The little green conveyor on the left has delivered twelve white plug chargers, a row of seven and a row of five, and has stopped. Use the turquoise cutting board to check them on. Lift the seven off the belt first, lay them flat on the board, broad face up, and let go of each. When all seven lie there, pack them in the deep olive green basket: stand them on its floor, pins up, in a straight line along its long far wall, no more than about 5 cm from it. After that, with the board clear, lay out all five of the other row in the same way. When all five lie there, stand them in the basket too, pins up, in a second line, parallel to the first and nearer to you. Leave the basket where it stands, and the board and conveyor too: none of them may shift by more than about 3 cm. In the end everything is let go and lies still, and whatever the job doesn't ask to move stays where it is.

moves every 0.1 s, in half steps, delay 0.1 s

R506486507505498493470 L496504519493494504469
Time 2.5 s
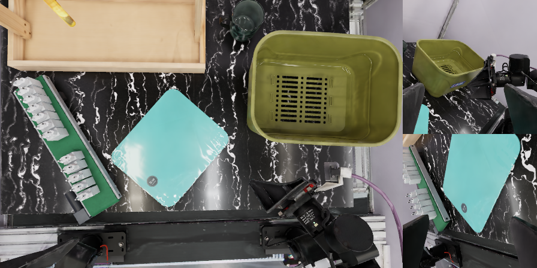C588 R540644228451556566564575483087 L462587204570477567553454429087

R513472512507498486470 L493510541484486510469
R521452522515496474477 L486516567475480516477
R528428533521494467500 L481512580469474519500
R527436531520496471500 L479504562479478515500
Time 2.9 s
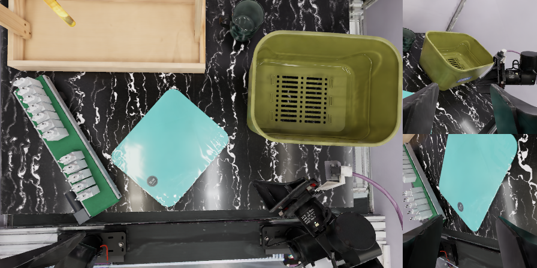C588 R541640229453558566569571487057 L461590213565490575561449440056

R534444533519496467500 L478504556481480516500
R538450535518496461500 L472504557483480518500
R538450535518496461500 L468494558487478517500
R539444545518496461500 L462498570485478518500
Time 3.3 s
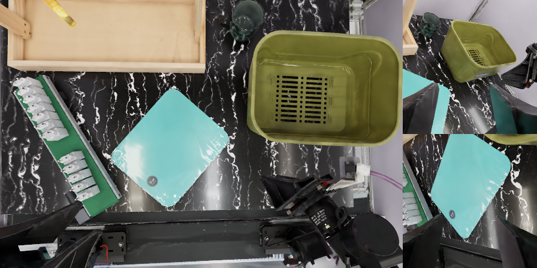C588 R545632234460560570579561493057 L459593223558506581570446453056

R543450548518496459500 L461506572482480518500
R544452550516496460500 L457502573483480518500
R543454554518494459500 L456502571484482520500
R544460558516494460500 L455504567484484520500
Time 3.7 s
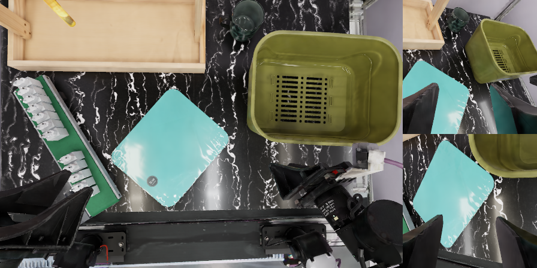C588 R549626242469562572588547498057 L454597237549522584578446469056

R544466562515494458500 L449506567484484520500
R537472547513496466500 L459496544493488516500
R535474548513494466500 L456496542493488516500
R536474551513494466500 L453500545491488516500
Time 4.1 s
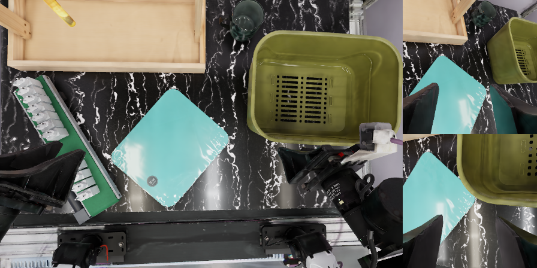C588 R553625249476564573595532502057 L448602247541537584584448482056

R539472565513494464500 L444500560487484517500
R535476556512496471500 L452500550489488515500
R534478552512496471500 L450510544487488515500
R534476552514496470500 L445510541487488515500
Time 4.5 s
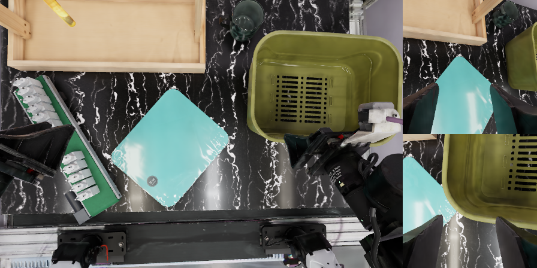C588 R556625257483567572598519506057 L441606256533548581587452493056

R534472562515494468500 L435508549485486518500
R531472555515496474500 L445504541489488515500
R528474551514496479500 L443512539485490516500
R525470548516498480500 L440516536483490516500
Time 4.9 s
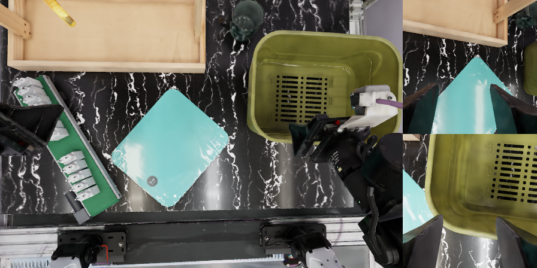C588 R559626262488568572599507510057 L434610264525558577590456504056

R526466552516498480500 L430514544481488516500
R522468546517498484500 L442512533487490515500
R518468537516500488500 L441520527483490516500
R514468526515502493500 L438522524483490516500
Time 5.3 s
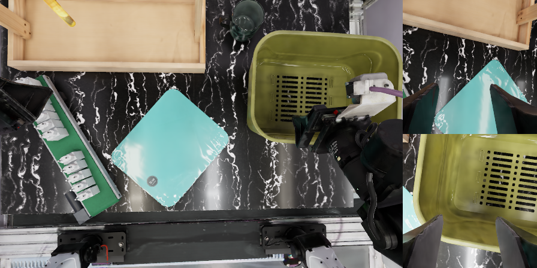C588 R561626266491568573599500512057 L426616270518568571591462514056

R511466522513502495500 L425520533481488516500
R509466521514502497500 L436516526485490514500
R509468521514502497500 L435526521481488515500
R508472517512502499500 L436528516481490515500
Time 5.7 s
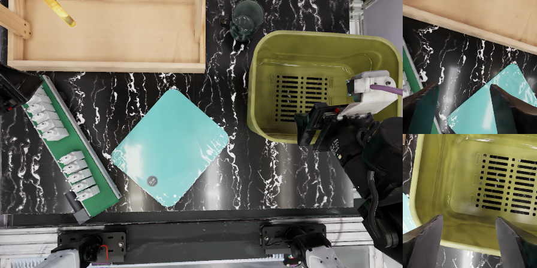C588 R562624268493566574599498512057 L417622276510576564592468523056

R506482511508502500500 L425528523479488517500
R503488505 L434522517483490514500
R500494502 L433530513481490515500
L432532509480490513500
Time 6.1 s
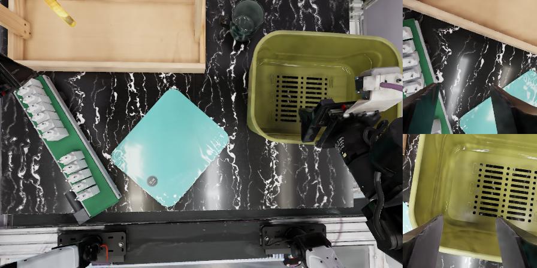C588 R563622269493564577599497511057 L409629281504583555592475531056

L425532514479488515500
L435524510484490512500
L435530504482492512500
L442528498484492512500
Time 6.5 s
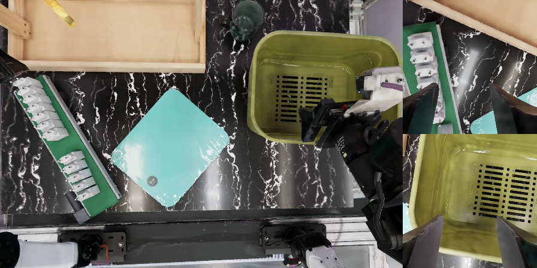C588 R563622269493564577599497511057 L400636284498589546591482539056

L441518503487494513500
L444518504488494511500
L458510497490496508500
L464506494493496508500
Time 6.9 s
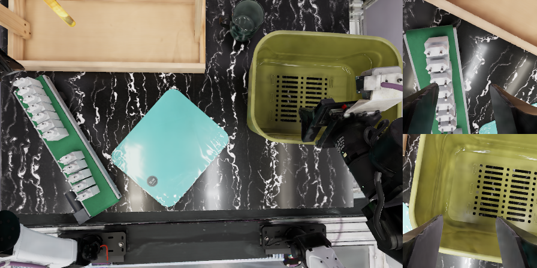C588 R563622269493564577599497511057 L393642287493591540590488543056

L470500492495498507500
L471496496498498509500
L469498499495498507500
L471500498495498507500
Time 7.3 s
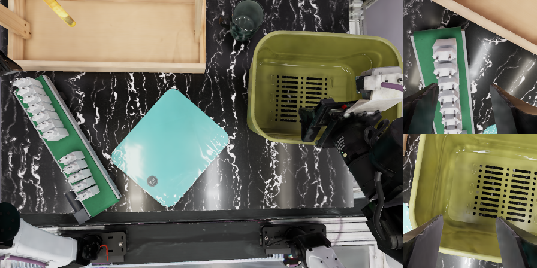C588 R563622269493564577599497511057 L391644287491592538589490544056

L471500496495498507500
L472500492495498507500
L474494493497498507500
L478490495
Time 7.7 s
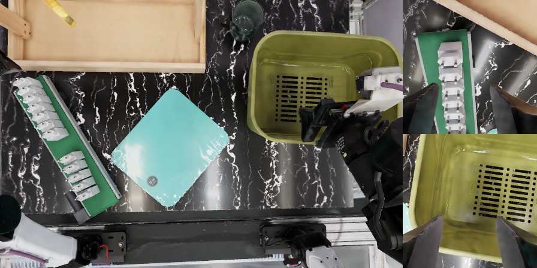C588 R563622269493564577599497511057 L389646287490593535589492545056

L482486494
L484484493
L486484493
L486484493
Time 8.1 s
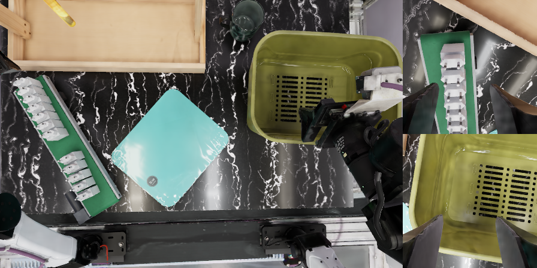C588 R563622269493564577599497511057 L388646287490593535589493545056

L487486495
L491488496
L498492498
hold
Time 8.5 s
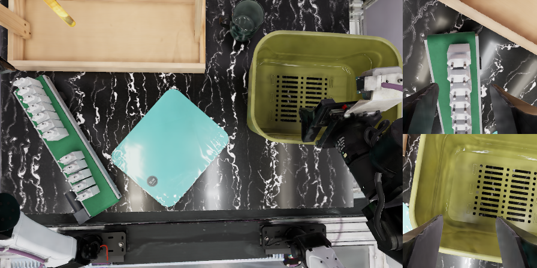C588 R563621269493563577599497511057 L386644287488593535589494546056

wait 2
L500528500493500495500
L498558498484498493500
L496572499482498492500
L496592499477498491500
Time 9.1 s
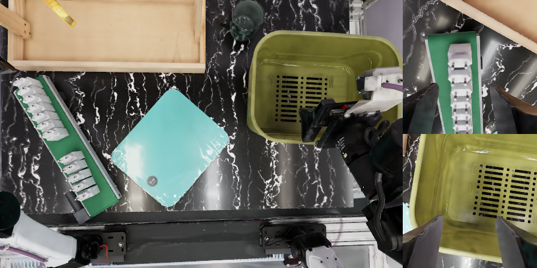C588 R563621269493563577599497511057 L386648287489594532589495546056

L495590495477496489500
L495576495479496490500
L495558497486496491500
L499548496488498492500
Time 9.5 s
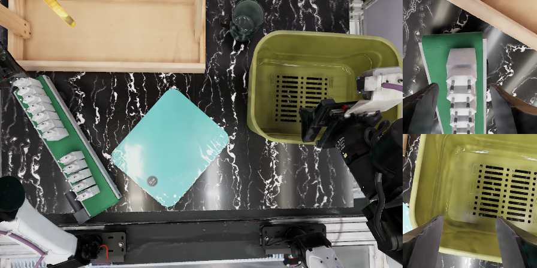C588 R563621269493563577599497511057 L385661287492597521588497547056

L501538496490498494500
L503534497492498493500
L504534499493498495500
L503534497493498495500
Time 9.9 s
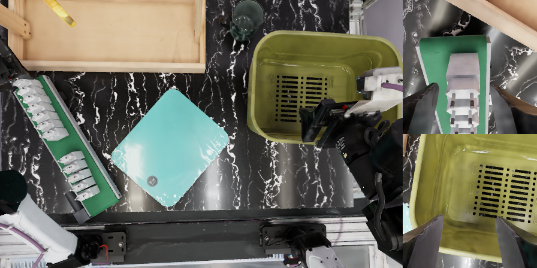C588 R563621269493563577599497511057 L385665286493598518588498547056

L503532497493498495500
L503534497493498495500
L504536499493498495500
L504530499495498495500
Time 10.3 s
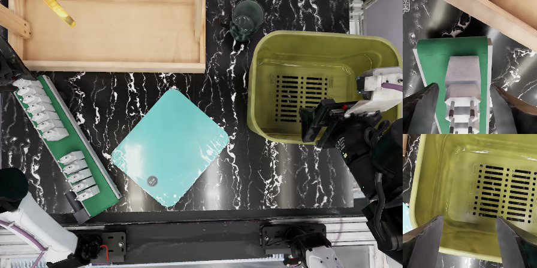C588 R563621269493563577599497511057 L385667286494599516588498547056

L502522500495498495500
L502516500
L502514500
L505514495
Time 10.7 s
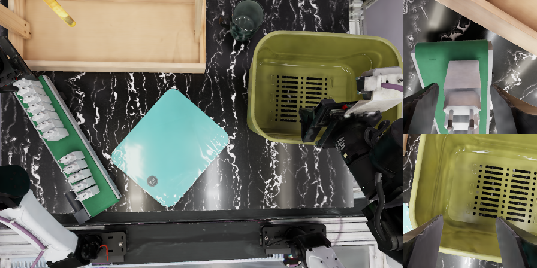C588 R563622269493563577599497511057 L385669287494599515588498547056

L505512495
L505512495
L503512495
L502506498
hold
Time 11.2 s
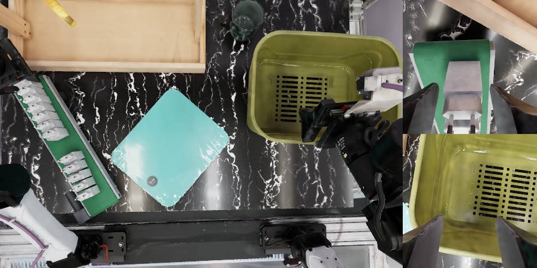C588 R563622269493563577599497511057 L385670286495599513588498548056

hold
hold
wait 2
L500498502502500500471
L500498502502500502471
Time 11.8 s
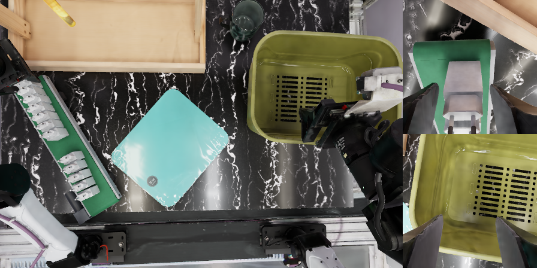C588 R563622269493563577599497511057 L385670286495599513588498548048

L500498502502500502479
L500498502502500502492
L500500500500500502492
L500498502500500502492
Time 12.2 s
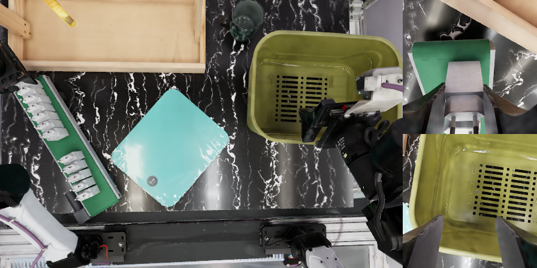C588 R563622269493563577599497511057 L385670286495599513588498548036

L499468504507500503490
L495438507515500505490
L508412519522502516490
L519384531530504526490
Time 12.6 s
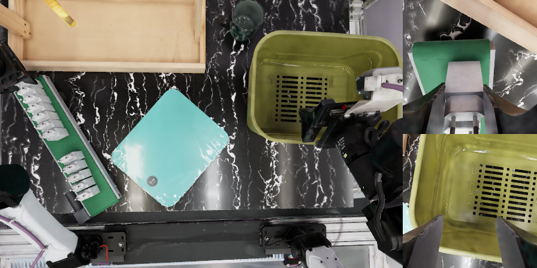C588 R563622269493563577599497511057 L385670286495599514588498548036

L538376541533506540490
L554382548535506548490
L574416539528506553490
L580446527524502554490
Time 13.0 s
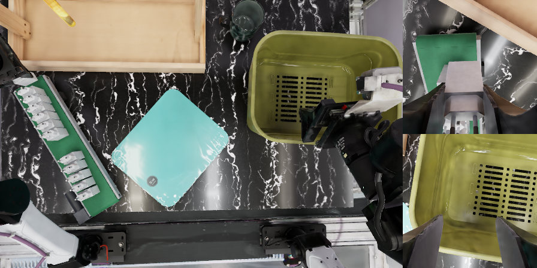C588 R563622269493563577599497511057 L393657289481595525589507544036

L547464520520498545490
L540470514524496542490
L538470512527494541490
L542470503527494541490
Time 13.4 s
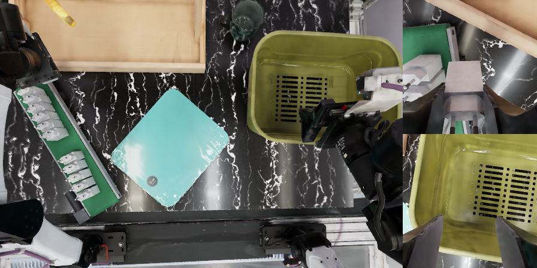C588 R563622269493563577599497511057 L404661287466590527588522541036

L559466506531498540490
L570466511537502537490
L571474507539502536490
L546468512535498529490
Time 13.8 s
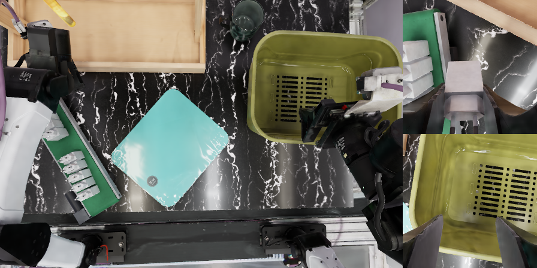C588 R563622269493563577599497511057 L417664283454582534586533539036

L547462516539500526490
L552460515540500524490
L569466505542504525490
L559460509537504520490
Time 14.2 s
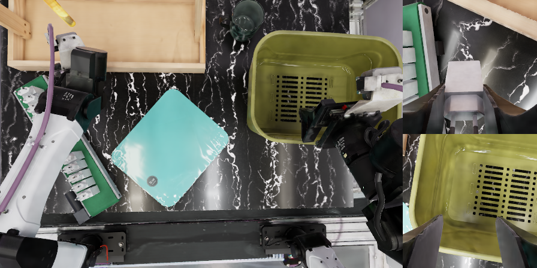C588 R563622269493563577599497511057 L425667281447574543584538539036

L568458512541506518490
L564456512544506515490
L573458504546506514490
L561456507541504511490
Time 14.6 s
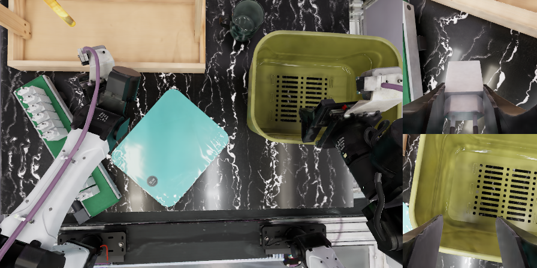C588 R563622269493564577599497511057 L436669279447565554585539536036

L572452511545506509490
L572454509546506506490
L580456501548510506490
L568454503542508503490
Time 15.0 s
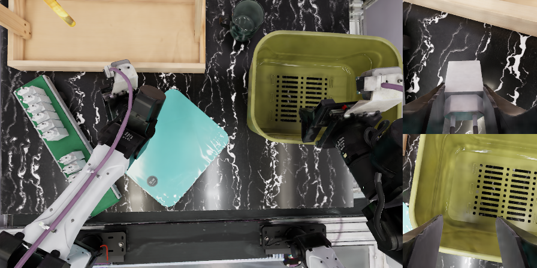C588 R563622269493564577599497511057 L448670277449556566586537534036

L573450504543508499490
L573448504544508496490
L583452496544510496490
L571454497538508498490
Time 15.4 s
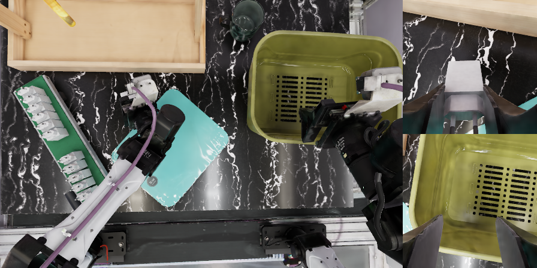C588 R563622269493564577599497511057 L459671275456547576589532532036

L577454495538510496490
L574458494539510493490
L583466486539514491490
L569468489533510493490
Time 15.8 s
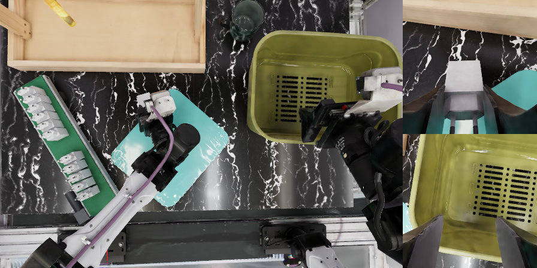C588 R563622269493564577599497511057 L470671272465539585593525527036

L576470489531512491490
L575476488530510489490
L583490478530512489490
L569498479523510495490
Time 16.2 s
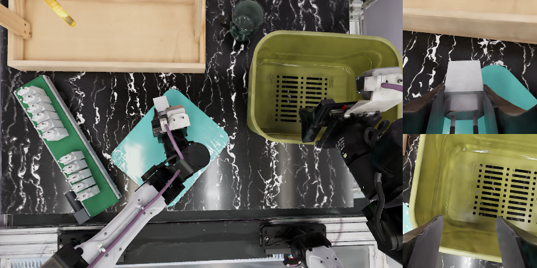C588 R563622269493564577599497511057 L482669269475530592597515521036

L571502476523512493490
L569500477524510489490
L572500474526512486490
L573510470524512487490
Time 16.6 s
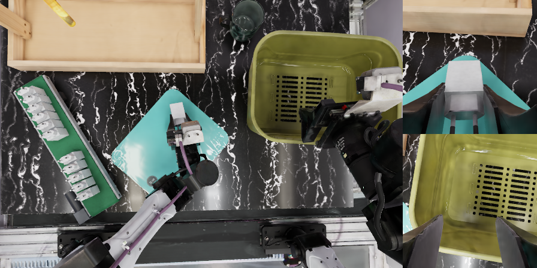C588 R563622269493564577599497511057 L492672264485523596599510513036

L565514471520510487490
L551512479518508488490
L532502489514502491490
L517506494511498495490
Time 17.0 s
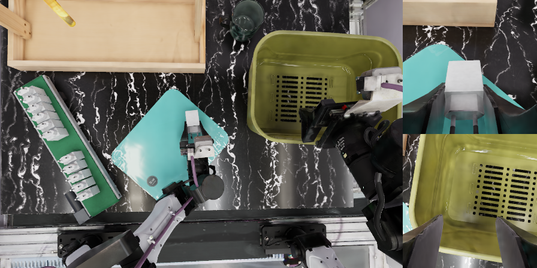C588 R563622269493564577599497511057 L500676260493518598600504506036

L508510498508496498490
L506518499506496499490
L506520499
L506518499
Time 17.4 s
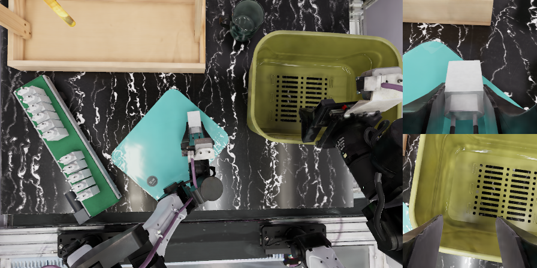C588 R563622269493564577599497511057 L501679260493516598600502507036

L508514498
L508514498
L508514498
L508510498
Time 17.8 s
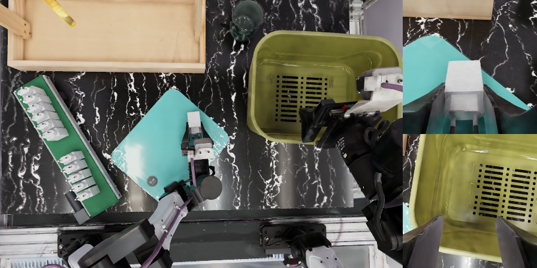C588 R563622269493564577599497511057 L500681260493516598600502507036

L508504498
L508498498
L508496498
L508496498
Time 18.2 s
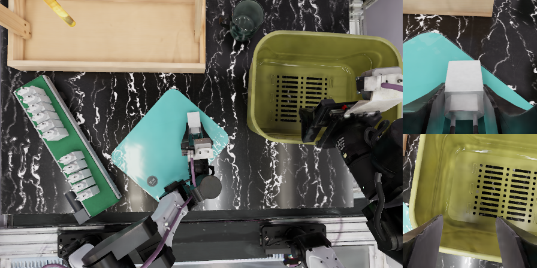C588 R563622269493564577599497511057 L500682260493516598600502507036

L508498498
L508496500
L507494503
L505494503
